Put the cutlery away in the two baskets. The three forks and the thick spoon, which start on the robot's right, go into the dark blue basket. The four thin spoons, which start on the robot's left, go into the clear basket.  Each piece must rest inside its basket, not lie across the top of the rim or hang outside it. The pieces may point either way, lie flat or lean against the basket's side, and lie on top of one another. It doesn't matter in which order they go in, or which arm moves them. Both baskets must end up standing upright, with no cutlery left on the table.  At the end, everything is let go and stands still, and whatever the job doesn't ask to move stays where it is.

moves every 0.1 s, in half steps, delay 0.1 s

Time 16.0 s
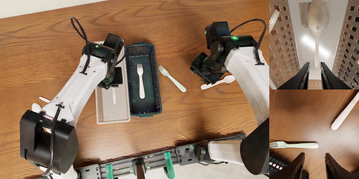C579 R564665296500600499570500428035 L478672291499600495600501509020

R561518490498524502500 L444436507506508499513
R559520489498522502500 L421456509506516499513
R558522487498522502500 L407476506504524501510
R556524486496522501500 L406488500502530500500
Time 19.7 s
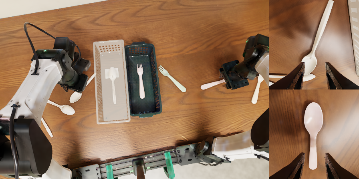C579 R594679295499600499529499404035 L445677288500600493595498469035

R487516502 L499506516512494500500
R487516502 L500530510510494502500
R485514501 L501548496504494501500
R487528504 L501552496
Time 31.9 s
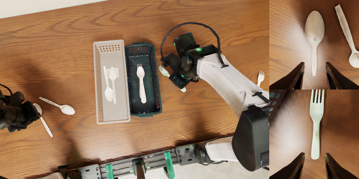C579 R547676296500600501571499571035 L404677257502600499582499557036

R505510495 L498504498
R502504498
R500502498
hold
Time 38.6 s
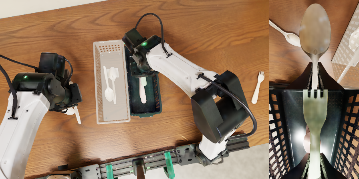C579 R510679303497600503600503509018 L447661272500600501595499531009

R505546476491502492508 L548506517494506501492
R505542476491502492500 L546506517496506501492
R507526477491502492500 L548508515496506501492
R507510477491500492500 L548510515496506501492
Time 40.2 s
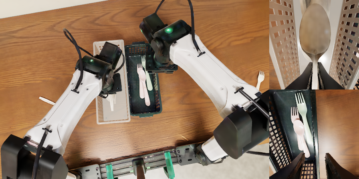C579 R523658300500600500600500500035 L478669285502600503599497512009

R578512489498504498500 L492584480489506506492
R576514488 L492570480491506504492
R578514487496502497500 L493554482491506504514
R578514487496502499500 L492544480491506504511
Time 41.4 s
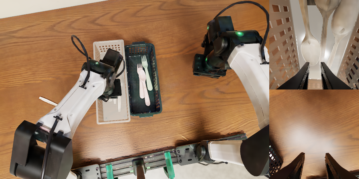C579 R563660298500600500599500486035 L476679281499600494599502511020

R571524483496500501500 L491404513511472498500
R571524483496500501500 L478410510511466498500
R570524485496500501500 L451438503508462500515
R570526485496500501500 L430460503508460500515
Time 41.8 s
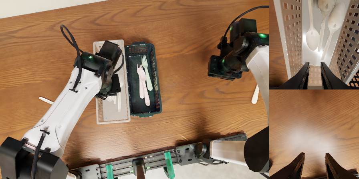C579 R578661296500600500598500481035 L476664281499600496598501520024

R568530485496500501500 L415478498504460499510
R568532485493500503500 L409494484500462500500
R569536483491500502500 L412504481498464502500
R568540485491500504500 L414508479498464502500
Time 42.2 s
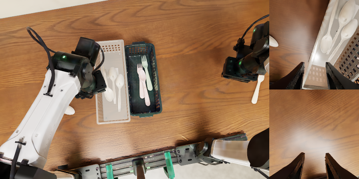C579 R591661295501600502597499477035 L463661281501600498592500540036

R569536491493500503500 L416512482500464502500
R572530496495500503500 L416516484502464500500
R576528498497500504500 L414518483502464500500
R580530499497502504500 L412518481502462500500
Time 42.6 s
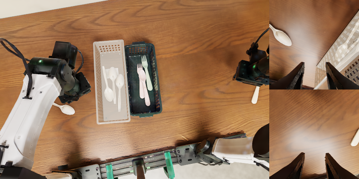C579 R604664293501600500596499473035 L450663279501600497583501556036

R571530500 L418518482502466502500
R571532500495500503500 L420518482502466502500
R574532498497502504500 L416518482500464502500
R570532497 L420518482500466500500
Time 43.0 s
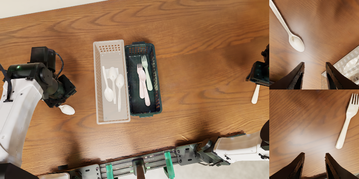C579 R617665292501600500595499470035 L437666277501600498571501570036

R570532495495502503500 L420520482500466500500
R567532499497502504500 L426522482500468500500
R545530497495500505500 L446520483498476502500
R536538495495500507500 L456528483496478499500
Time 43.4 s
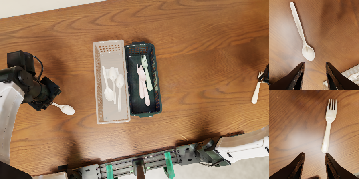C579 R630667292502600501594498466035 L424667275501600500558499581036

R533542498495500505500 L460534484496480499500
R533546496495502505500 L459540482494478499500
R524542494495502507500 L467536481492482498500
R516542499497502506500 L479538484494484499500
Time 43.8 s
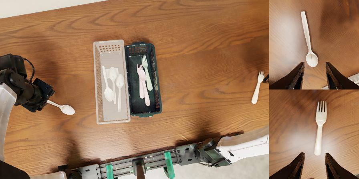C579 R635669291502600500594499465035 L419669275501600501551499586036

R510542500 L485538485494486499500
R504546501497500506500 L489538484494486499500
R501548496495500507500 L489536484492486498500
R497552495495502507500 L489536484494486499500
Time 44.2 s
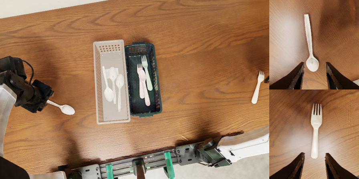C579 R638671291503600501593498464035 L417673275501600501547499588036

R497554493495502507500 L489536486494486499500
R494552491492502509500 L491534484494488499500
R489552486492502511500 L493528484494490499500
R489548486492502511500 L493522484494492499500
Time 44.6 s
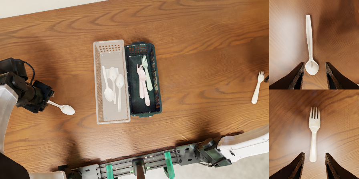C579 R639672292504600502593498464035 L416675275501600501543499590036

R489544486492502509500 L493520484494492499500
R488542488492502509500 L492520486494494499500
R486542487492502509500 L492520486494494499500
R488536489492502509500 L494516489494496499500
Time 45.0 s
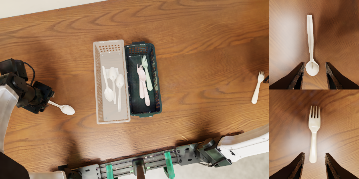C579 R639675292502600501593498464035 L416677274501600500542499591036

R493520495497502506500 L497508493
R498508498 L498502498
hold
hold
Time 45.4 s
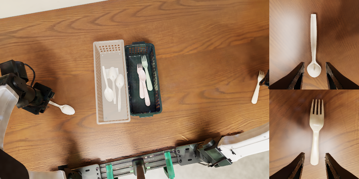C579 R637678290499600499593500464035 L416678273502600499540501591036

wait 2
R500518500 L503522494
R500538498500502500500 L508542491498498502500
R497554495 L508556489
R493560495 L506556491
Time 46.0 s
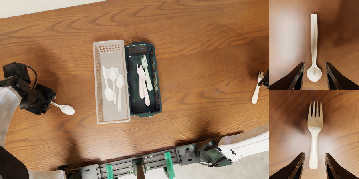C579 R638681291501600500593499463035 L416682272502600499539500592036

R495548495 L503542496
R497534495 L502528498
R498516498 L502514500
R498508498 L502510500
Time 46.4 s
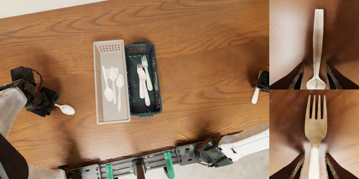C579 R638689290500600499593500463035 L416689271502600498539501592036

R498508498 L502510500
R498508498 L500510500
R498510498 L500510500
R498510498 L502510500
R498510498 L502512500
R498510498 L502512500
R498510498500500502465 L500512500500500502464
R498508498500500502465 L500510500500500502464
R495508493498500502487 L503510494498502502487
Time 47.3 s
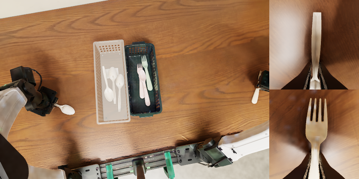C579 R638689291500600500593500463014 L416689272501600499538501592012

R495508493496500501487 L507506495498502500492
R495500493496500501487 L505500495498502500492
R495494493 L505494495498500500492
R495466495 L505466495
R496438497 L505438497
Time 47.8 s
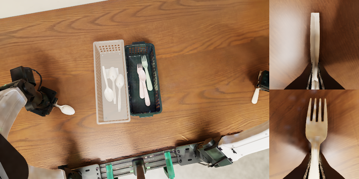C579 R638689291499600500593500463014 L416689272501600498538501592010

R504412503 L499412506
R519390516508500491490 L490390531515502507492
R528400526513500486490 L489410537517502507492
R528418526515500485490 L490440529515502507492
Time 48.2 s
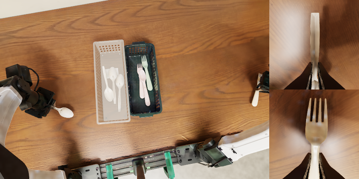C579 R635684288493600494593504463014 L417680269503600493538505592010

R523436519513500486490 L494464519509502504492
R518446514511500488490 L497468516507502503492
R517446516511500488490 L497468516509502504492
R517446516511500488490 L495468517509502504491
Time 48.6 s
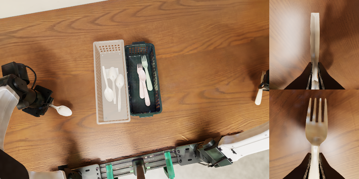C579 R636681288494600495593503462014 L416678270503600495538504592010

R515450515509500487490 L495472515509502504492
R510466510506500491490 L498480512506502503491
R504488503 L499490504
hold
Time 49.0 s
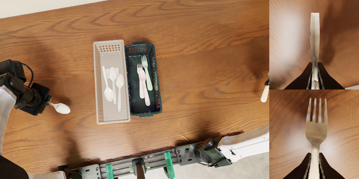C579 R638674291500600500593500462014 L416675272501600498538501593010

R498504500
R498504500
R498504500
R498504500
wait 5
R482500500500498502490 L520494504500510500491
R465498499 L537488507500520500491
R443494499500494502490 L559480513502530498491
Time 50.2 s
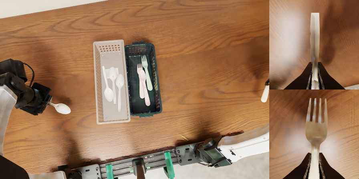C579 R637674290500600500593500462014 L417674272501600498541502591010

R427488500500492500490 L566476517502536498491
R422482501502492498490 L570476518502540498491
R424482502502492498490 L572476518502540498492
R427484500502494498490 L574478517500540498491
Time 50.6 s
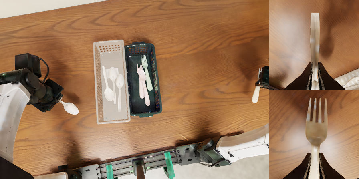C579 R626673290498600498594501467014 L429670275500600498558501581010

R427488500502494498490 L574476518500540498491
R425488500502494498490 L574476518502542498491
R427488500502494500490 L572478518500542498491
R427490500 L572482516500542498491
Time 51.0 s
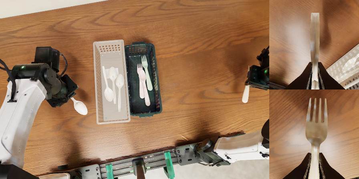C579 R613670290499600498596501472014 L442665278500600499575501566010

R425490498502496500490 L574484518500540498491
R421490497500496500490 L574492517496540497491
R422490495500496500490 L577498515494540499491
R423492495500496500490 L577508515494542499491
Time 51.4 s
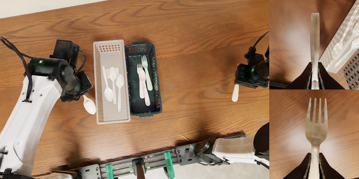C579 R601668291500600500597500476014 L455659281500600502588499547010

R424492491500496502490 L577512515492542498491
R424492491498496502490 L575524515492542500491
R425492489498498502490 L574534517494542501491
R425494489498498502490 L561562510492536500491
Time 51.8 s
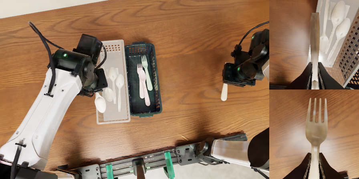C579 R589666292500600500598500481014 L468658284500600501597499525010

R425494489500498502490 L546580507492530500491
R425494489500498500490 L527598507494518501491
R425492489498498502490 L516612493489510502491
R427492490498498502490 L503614482485504503491
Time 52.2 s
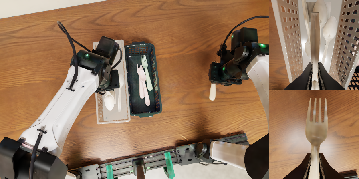C579 R576664292500600500599500486014 L476666287501600504599498510010

R428494492498498500490 L498606479485502503491
R428490494500498500490 L496588479487502502491
R427486496502498500490 L496574479489502502491
R429484500502500500490 L496558479489502502514
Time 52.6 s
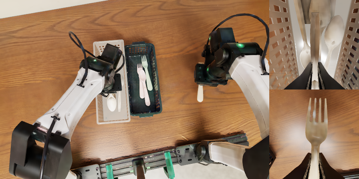C579 R564663290500600497600500490014 L477677287501600503600499509010

R428482504504498501490 L496550481487502502511
R427484508 L496542481487500502508
R427488506502498500490 L495538483489500502500
R426494504500498500490 L495520483489500502500
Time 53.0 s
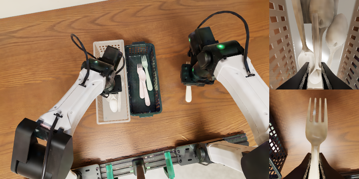C579 R551661290500600499600500494014 L477680287501600502600499509021

R426502502498498500490 L495504483489500502500
R426506502496498499490 L497474485492500500500
R428506502498498500490 L499448496
R428506502498498500490 L502422509
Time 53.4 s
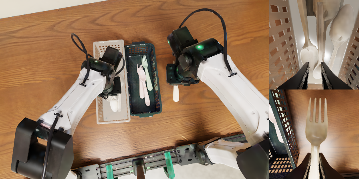C579 R539660290499600500600501499014 L476679284499600496600502509021

R426506502498498500490 L501408515507500495500
R424506503498498500490 L488406518509500496506
R424508502496496497490 L475412522507500495506
R424518502496496497490 L457426522505500495516
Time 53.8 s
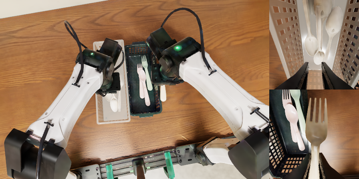C579 R526659290499600500600501502014 L476666284498600496600502508024

R426526502498496498490 L440438527505498495514
R437548500498496498490 L438436525505500495520
R447564502498496498490 L444432524507502495513
R467582504498496498490 L451426523509502496519
